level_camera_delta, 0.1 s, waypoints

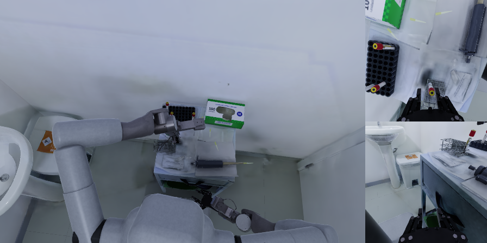R 90 1189 131, -80 34 50, 53 0 85, 30. L -3 1032 381, 20 97 14, 16 11 -98, 29. Camera 1147, 2 91 41, 100 -2 0

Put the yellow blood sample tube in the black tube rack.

R500500500500500499499 L496500492500500501501
